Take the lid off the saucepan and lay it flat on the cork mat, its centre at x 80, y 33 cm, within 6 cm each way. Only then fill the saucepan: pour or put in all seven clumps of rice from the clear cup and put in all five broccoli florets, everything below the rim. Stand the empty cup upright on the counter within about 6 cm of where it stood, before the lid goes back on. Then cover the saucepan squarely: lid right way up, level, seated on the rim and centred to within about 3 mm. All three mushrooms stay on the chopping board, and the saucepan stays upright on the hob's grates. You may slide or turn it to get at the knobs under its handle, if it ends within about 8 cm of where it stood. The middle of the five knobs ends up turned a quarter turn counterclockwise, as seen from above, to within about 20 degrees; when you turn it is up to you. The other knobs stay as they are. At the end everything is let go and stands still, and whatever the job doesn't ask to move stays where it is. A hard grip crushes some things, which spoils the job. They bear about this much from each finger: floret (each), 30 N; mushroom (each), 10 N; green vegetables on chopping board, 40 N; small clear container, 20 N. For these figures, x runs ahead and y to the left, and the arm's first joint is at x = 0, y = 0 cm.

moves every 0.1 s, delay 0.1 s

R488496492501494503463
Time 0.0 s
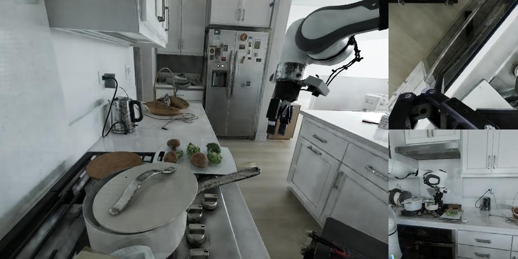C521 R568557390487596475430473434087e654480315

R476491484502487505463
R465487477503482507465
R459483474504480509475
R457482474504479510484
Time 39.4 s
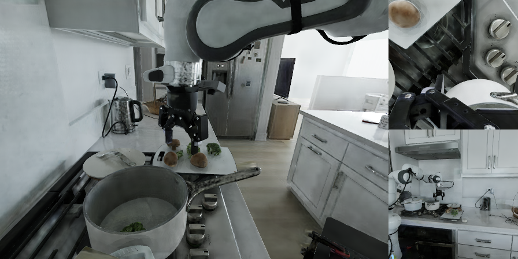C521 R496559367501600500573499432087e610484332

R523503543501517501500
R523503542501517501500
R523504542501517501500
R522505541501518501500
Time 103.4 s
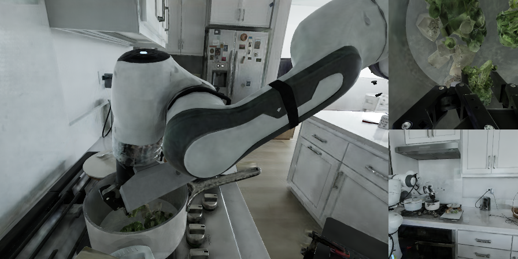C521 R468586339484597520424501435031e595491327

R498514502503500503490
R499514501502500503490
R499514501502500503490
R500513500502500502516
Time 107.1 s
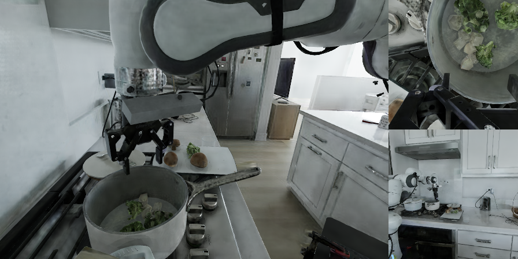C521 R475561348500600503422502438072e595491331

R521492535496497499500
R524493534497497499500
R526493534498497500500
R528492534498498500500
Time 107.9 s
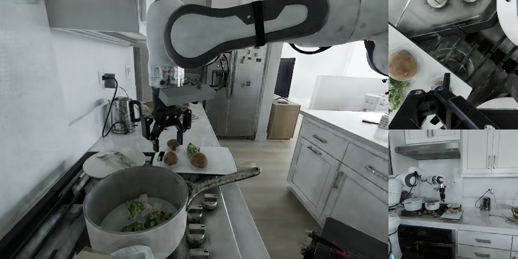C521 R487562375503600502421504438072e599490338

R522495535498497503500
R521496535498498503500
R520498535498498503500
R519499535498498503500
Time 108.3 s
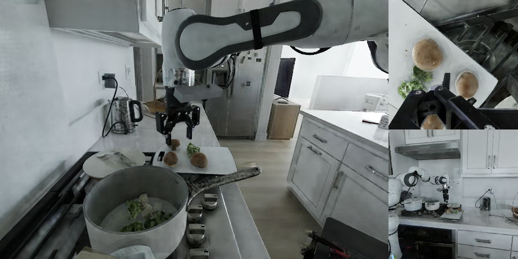C521 R493564389504600501421504438072e601489340

R518502535498497503500
R516504535498497504500
R514506535499497504500
R512509535499497504500
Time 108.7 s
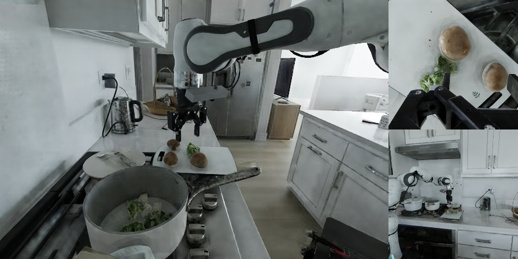C521 R499567402503600501421503438072e603490343

R509510532499497503500
R506509528499497503500
R503507523499498503500
R499502514499498503500
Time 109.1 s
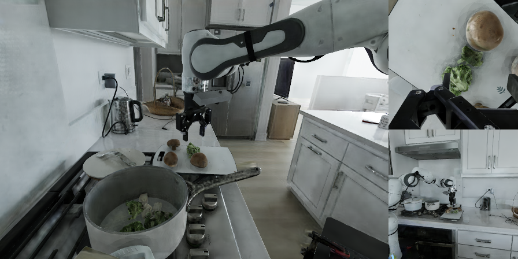C521 R504572412504600501421504438072e603490346

R498500510499497504500
R497499509499497504500
R497498508499497504500
R497498508499498503500
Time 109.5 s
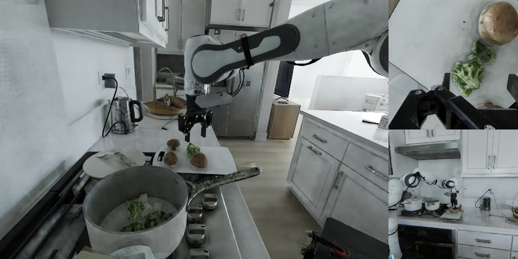C521 R505574416503600501421503438072e602491348

R497498507499498503500
R496498507499498503500
R495498507499497504500
R495497507499497504500
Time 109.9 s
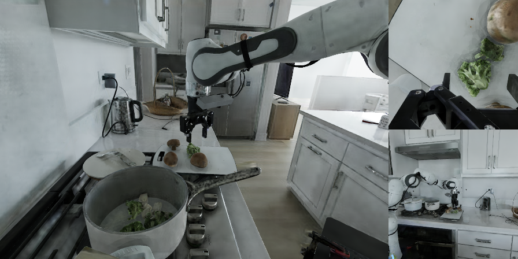C521 R507576418504600501421503438072e602492349

R494495505499497504500
R494494502499498503500
R493493500499498503500
R492492499499498503500
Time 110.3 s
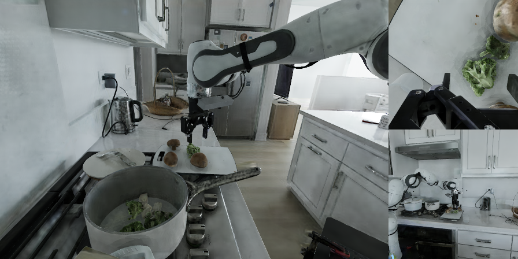C521 R507577420503600501421503438072e602492349

R492492499499498503500
R492491499499498503500
R493492500500498503500
R495494500
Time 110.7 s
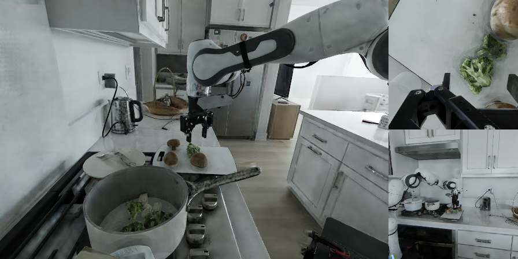C521 R506575419501600500422501437072e602492349

R498497500
hold
hold
hold
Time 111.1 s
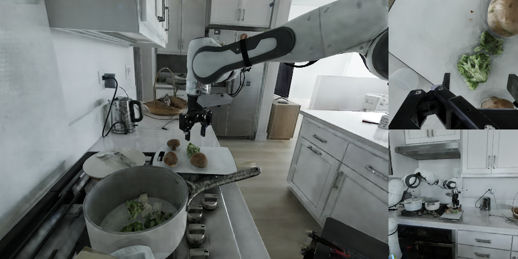C521 R505574420500600500423500437072e602492349

R500515499
R500529498
R500539498
R501544497
R502537497
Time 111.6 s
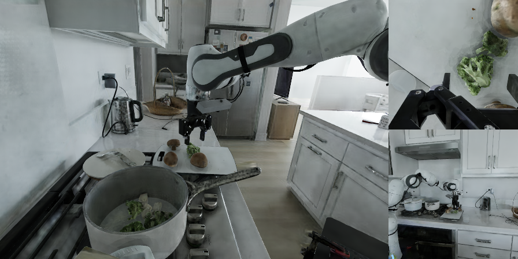C521 R504583420500600500423500437072e601493350

R502528497
R502516497
R502507497
R502503497
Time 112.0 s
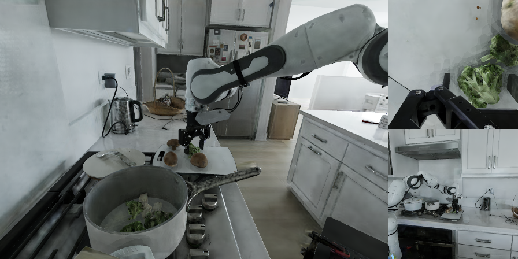C521 R504589420500600500423500437072e599494351

R502502497
R502501497500500500460
R502501497500500500460
R502500498500500500460
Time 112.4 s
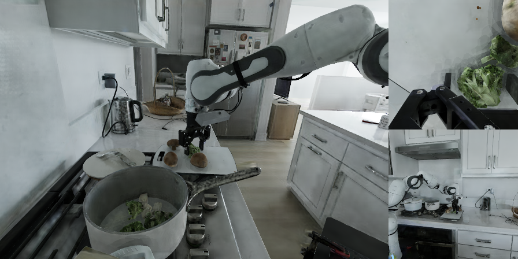C521 R504590420500600500423500437060e599494351

R502499498500500500460
R502498499500500500469
R502498499500500500474
R501499499500500500474
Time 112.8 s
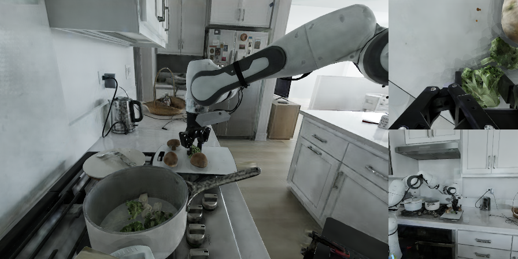C521 R505590419500600500423500437046e600494351

R500499500500500500474
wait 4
R499487500
R499474500
R500451500
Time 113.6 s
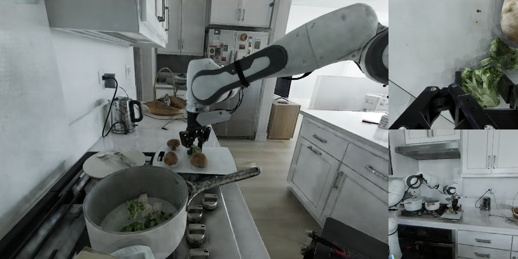C521 R505588419499600501423500437046e601493350

R501432499
R502431499
R502439499
R502463499498500497490
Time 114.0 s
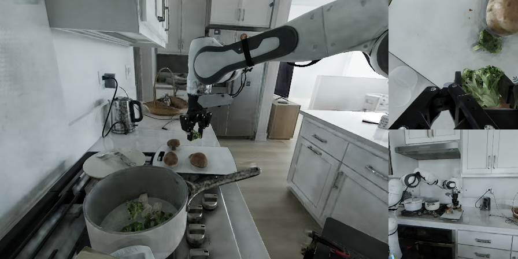C521 R505569419498600502423499437046e603491348

R501484500498500497490
R500498501498500497490
R500503501498500497490
R500503501498500497490
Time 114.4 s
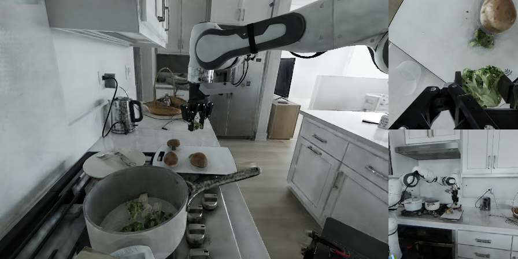C521 R505564419498600502423499436046e604490348

R500502501498500497490
R499501502
R498500502
R498500502
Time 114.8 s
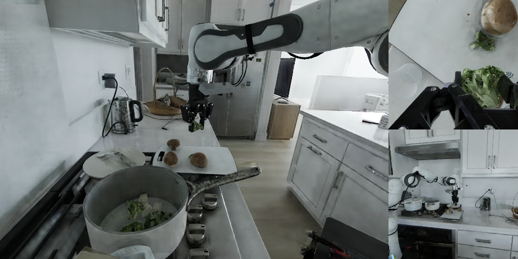C521 R505565419500600500423500437046e603491348

hold
hold
hold
hold
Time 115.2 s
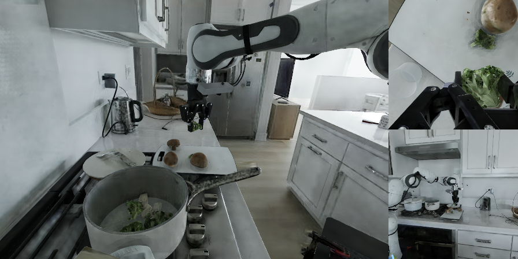C521 R505565419501600500423500437046e602492349

hold
R497495486501496501490
R492491472501492502490
R489486460502490504490
R488484453502488504490
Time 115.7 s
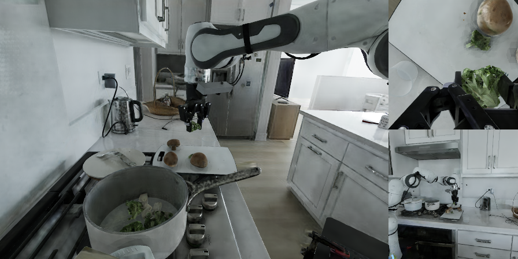C521 R502563415500600500427500432046e602491347

R490484450502488505490
R492486452503487505490
R492489453503487506490
R491491454503487506490
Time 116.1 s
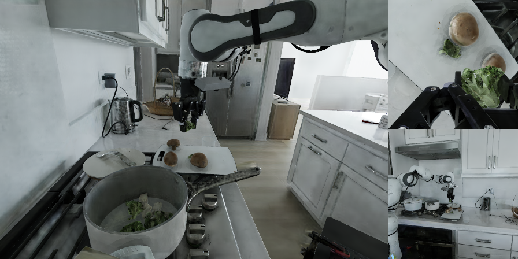C521 R497558400497600500436498423046e605488342

R490493454504487506490
R489495453504487507490
R489497453504487507490
R490498454504488506490
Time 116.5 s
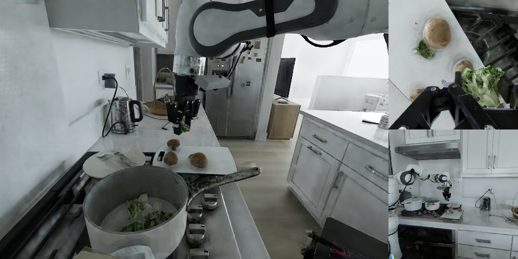C521 R492555386493600501447497415046e608486338

R490499454504488506490
R488499455504487506490
R488500455504487507490
R488500455504487507490
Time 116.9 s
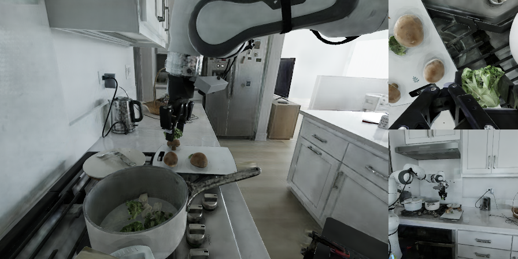C521 R487555372489599501458497409045e609484334

R488501455504487507490
R488501455504487506490
R488500455504487506490
R487500456504487507490
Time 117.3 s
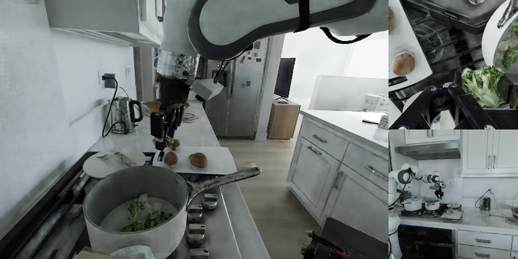C521 R482555358485599501471496404045e610484331

R487500457504487507490
R486503457504487507490
R486506457504486507490
R485508458504486507490
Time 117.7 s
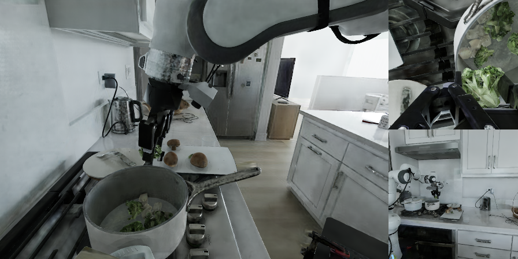C521 R477555344480598500484497401045e610484329

R483518464504488506490
R481527469504490506490
R480534474504491505490
R480542483504494504490
